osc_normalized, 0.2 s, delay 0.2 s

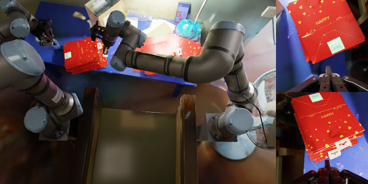R 426 196 277, 5 33 -94, 99 -15 0, 0. L 470 500 273, -5 -29 -96, -99 16 0, 0. Camera -155 -7 1258, 31 1 -95, 1 -100 0

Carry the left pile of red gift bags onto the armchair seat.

[0.034, 0.006, -0.001, 0.010, -0.003, 0.063, 1.00, -0.042, -0.005, 0.000, -0.004, -0.007, 0.066, 1.00]
